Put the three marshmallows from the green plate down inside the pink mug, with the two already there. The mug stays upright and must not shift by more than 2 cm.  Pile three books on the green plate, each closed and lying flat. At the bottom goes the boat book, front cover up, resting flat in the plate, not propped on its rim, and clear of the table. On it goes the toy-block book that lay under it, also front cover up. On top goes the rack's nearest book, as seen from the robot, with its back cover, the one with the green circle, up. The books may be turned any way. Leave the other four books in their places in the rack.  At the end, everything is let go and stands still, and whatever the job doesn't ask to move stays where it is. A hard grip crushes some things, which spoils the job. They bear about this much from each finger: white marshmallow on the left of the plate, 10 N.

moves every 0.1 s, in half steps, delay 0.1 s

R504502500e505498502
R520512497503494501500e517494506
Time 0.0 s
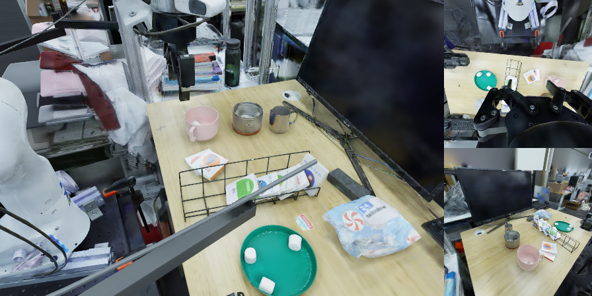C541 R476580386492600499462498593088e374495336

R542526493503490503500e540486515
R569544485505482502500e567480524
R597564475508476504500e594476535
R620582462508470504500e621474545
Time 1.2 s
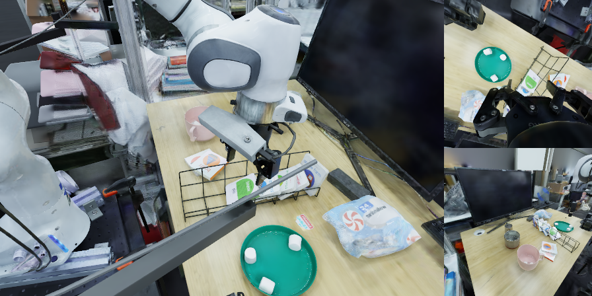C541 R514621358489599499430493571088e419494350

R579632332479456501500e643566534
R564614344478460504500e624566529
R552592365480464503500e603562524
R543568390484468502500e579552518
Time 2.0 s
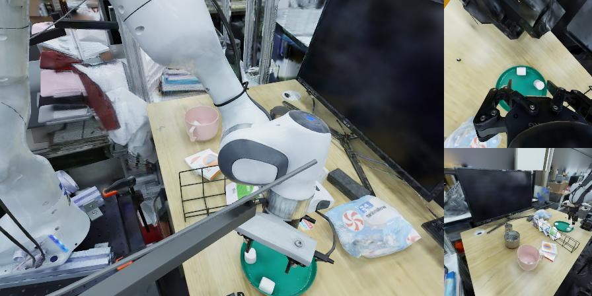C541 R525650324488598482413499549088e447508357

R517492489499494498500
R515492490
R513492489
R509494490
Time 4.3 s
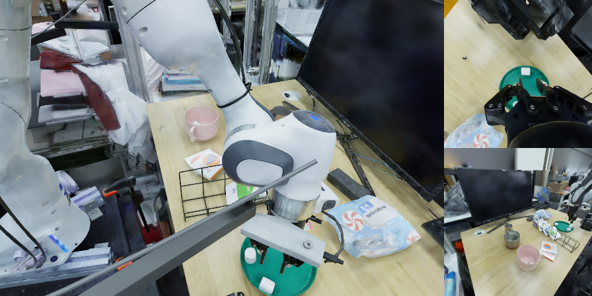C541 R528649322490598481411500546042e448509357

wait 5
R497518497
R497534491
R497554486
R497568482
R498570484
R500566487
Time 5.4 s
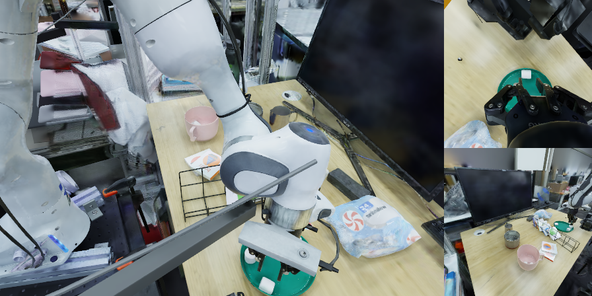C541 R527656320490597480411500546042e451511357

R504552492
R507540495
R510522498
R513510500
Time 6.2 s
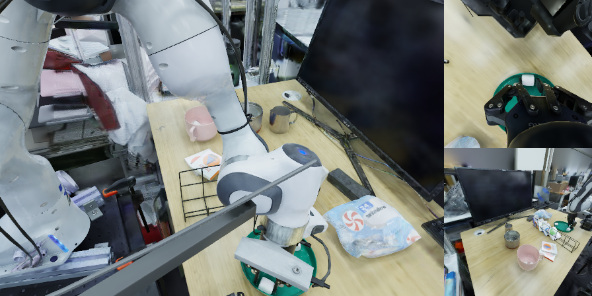C541 R526664318490597480411500546042e456516357

R507502502
hold
hold
hold
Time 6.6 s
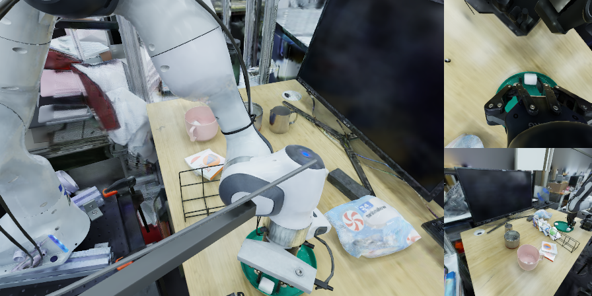C541 R527665318491598481411500546042e457516357

hold
hold
hold
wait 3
R498498501498502501484
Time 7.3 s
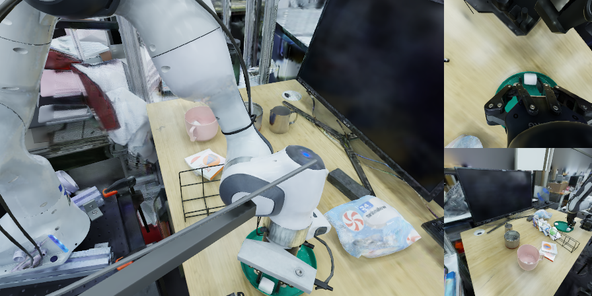C541 R527665318490598481411500546042e457517357

R498498501498502501484
R500498500500502500487
hold
hold
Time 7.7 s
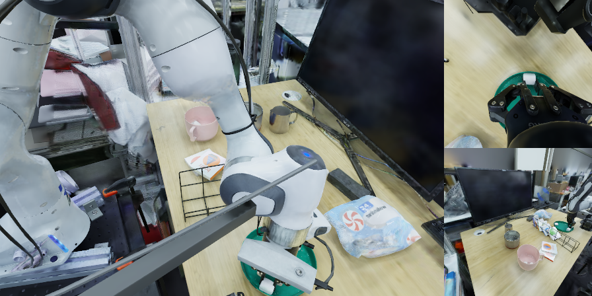C541 R527665318490598481411500546025e457517357

hold
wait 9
R498476501
R499452503
R489412528
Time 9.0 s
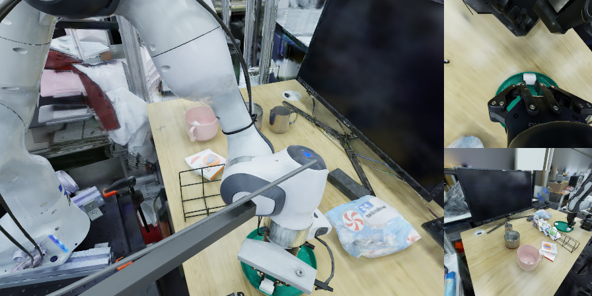C541 R527664318489598481412500547025e456516357

R480378554
R467356589501496497500
R452348612503496497500
R437360628505496496500
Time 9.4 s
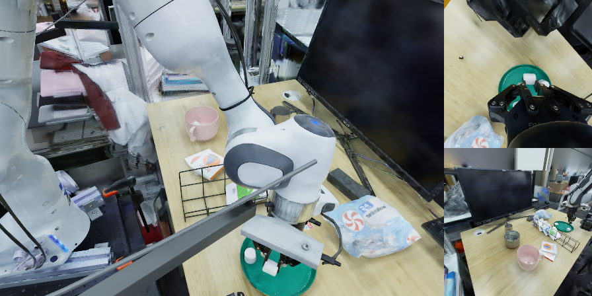C541 R528649325489598482412500548025e447508358

R428376633505496496500
R422412642505496496500
R421442649505498496500
R421472660504498494500
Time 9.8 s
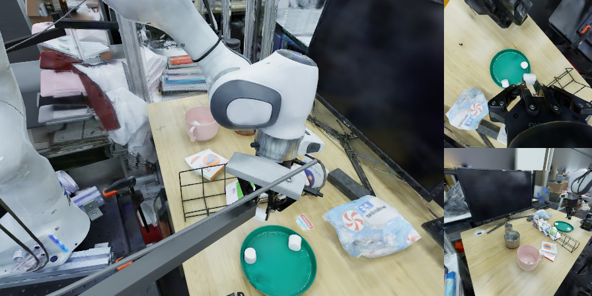C541 R521631347491598485412499548025e430498356

R423490665504496494500
R425498666504496494500
R429500665504496494500
R433500665505498492500
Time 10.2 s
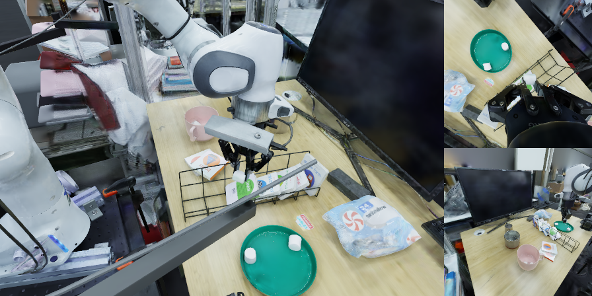C541 R511629373492599488412498547025e422495357

R435500669508498493500
R438502672510500492500
R439502674510500492500
R442504673509500490500
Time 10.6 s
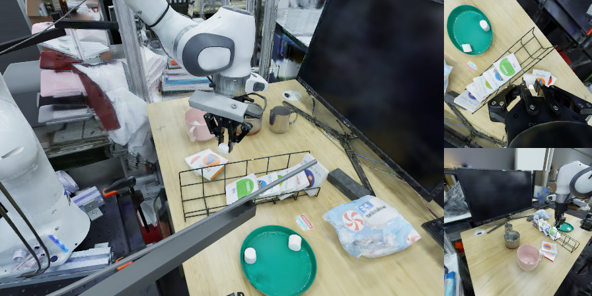C541 R501629399493599490412498547025e419495360

R448504675509500490500
R453504677510500492500
R456508681508500493500
R460514681508500493500
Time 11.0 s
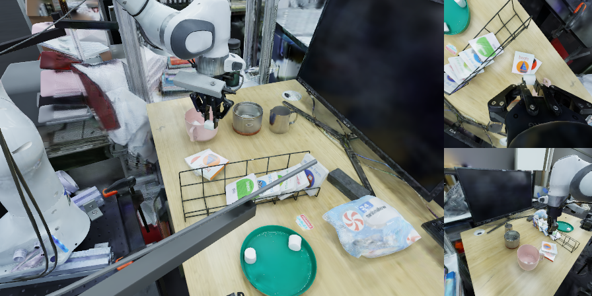C541 R490627424496600494411499546025e417495365

R461518683508502493500
R466530668507502495500
R473538651507500495500
R487554614505500496500
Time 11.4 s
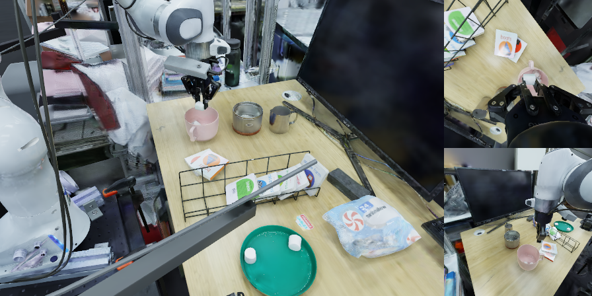C541 R482627449498600498411499547025e418498373

R495564585
R505566554
R508564533
R509546524
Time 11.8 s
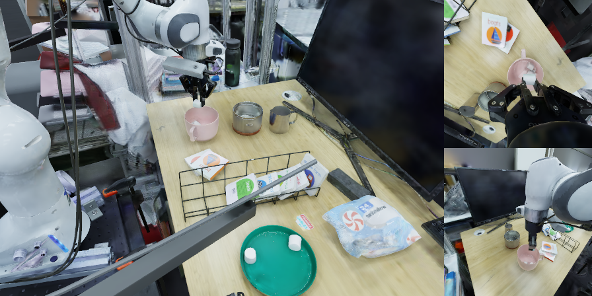C541 R480633459499600498411500547025e421502381

R507530519
R506518517
R504512518
R504510516
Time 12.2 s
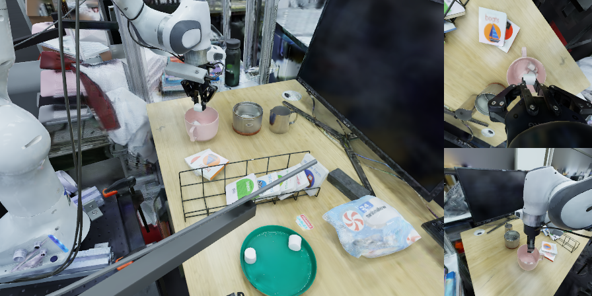C541 R480637460499600498412500547025e422504384

R504512516
R502512512
R501510508
R500508506
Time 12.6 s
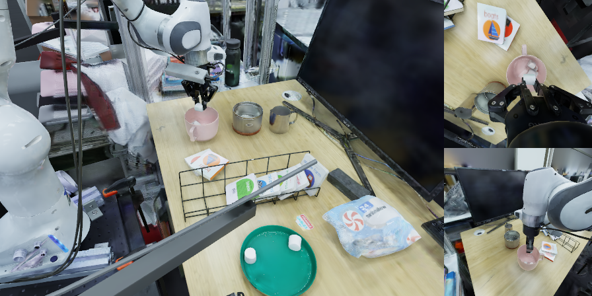C541 R481638462500600499412500547025e423504384

R500502504
hold
hold
hold
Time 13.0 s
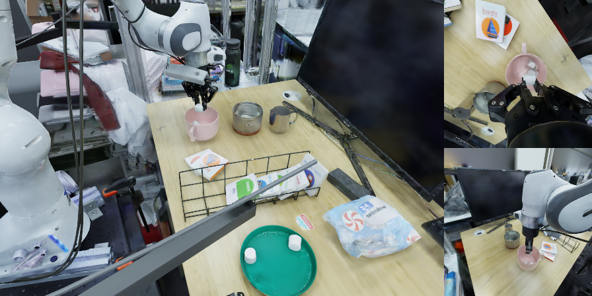C541 R481639462500600500412500547025e423505385

hold
R499498496
R499498496
R499498496
R499498496
R499498496
R499498496
R499498496
R499498496
R499498496
R499498496
R499498496
R499518492
R502538489
R501568487
R505592490
R507598495
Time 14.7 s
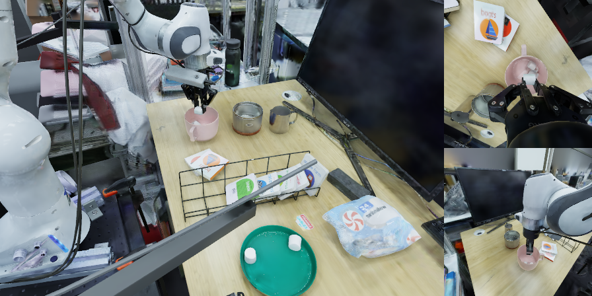C541 R480642461499600499412500547025e424506386

R510594498
R510576503
R511558507
R512536508
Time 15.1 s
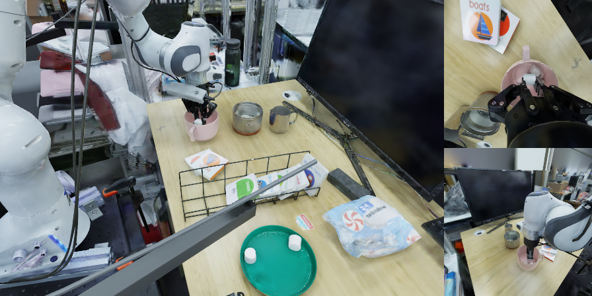C541 R480654459499600498412500548025e427510391

R512520510
R513512512
R513510512
R510510509
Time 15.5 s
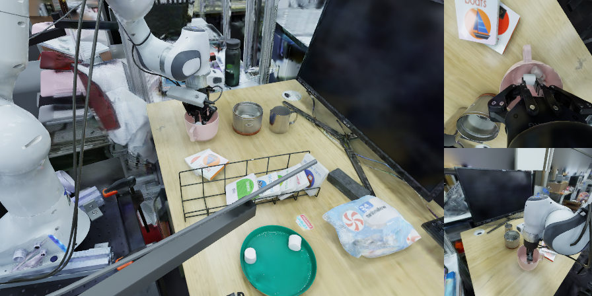C541 R480657460500600499412500548025e428511393

R507510506
R503508503
R501504502
hold
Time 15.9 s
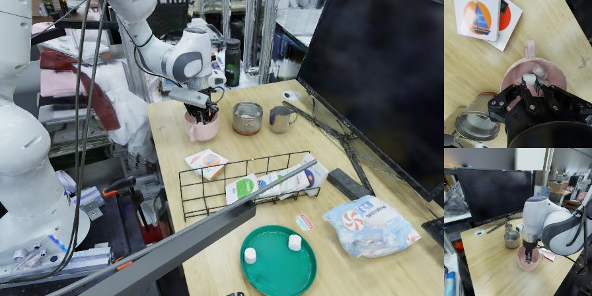C541 R481658461500600499412500547025e429513394

hold
R498496501
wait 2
R499498496
R499498496
R499498496
R499498496
R497498497
R497498499
R497498499
R497498499
R497498499
R497498497
R497498497
R497498497
R499498496500500500511
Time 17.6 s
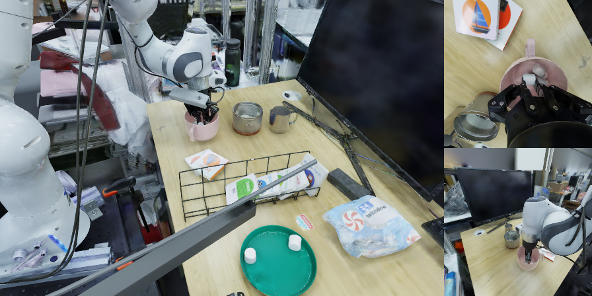C541 R481658461500600500411500547025e429513394

R499498496500500500511
R499498496500500500509
R499498498
R499498498
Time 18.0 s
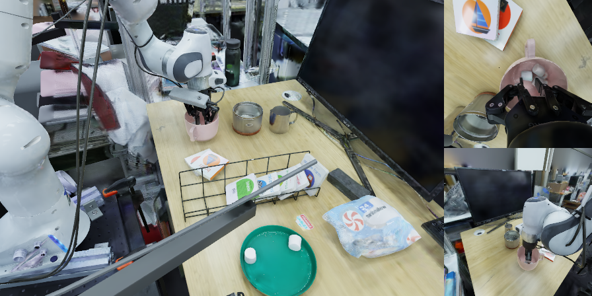C541 R481658461500600500411500547037e429513394

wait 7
R500476500
R500454500
R499406498
R498366494
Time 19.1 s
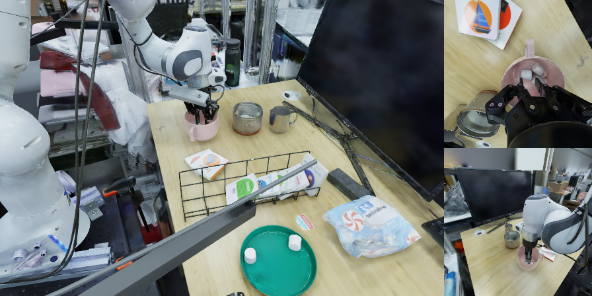C541 R481655461500600501411500547037e428511392

R502350471498506501500
R509352450498510501500
R520394403496522500500
R530434367496534500500
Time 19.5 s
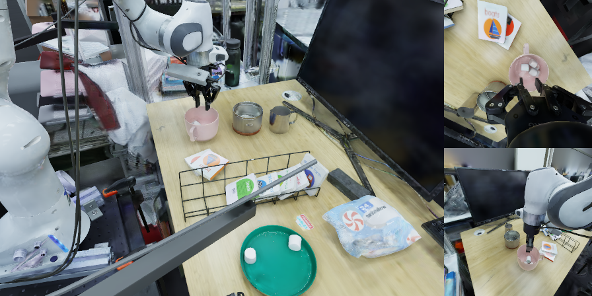C541 R483635460500600502413499548037e422503382

R538472337496542500500
R544492319496548501500
R545498317496550500500
R547496321497552499500
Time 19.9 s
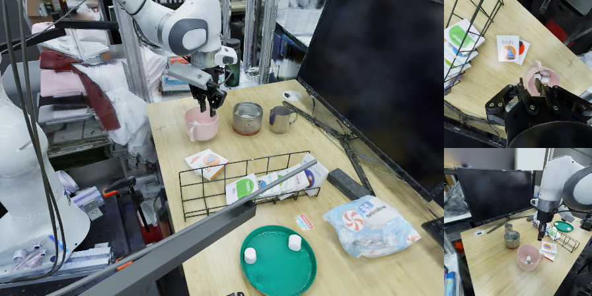C541 R489629437499600500423499564037e418497370

R549494326499552496500
R549494328498550494500
R552494329498550494500
R554494329498550494500
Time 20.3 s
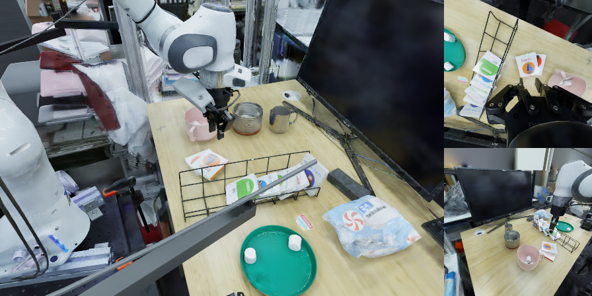C541 R497630410497600501442498581037e417494360

R556492328498550494500
R559492327495550493500
R559492327495550493500
R562494328494550496500
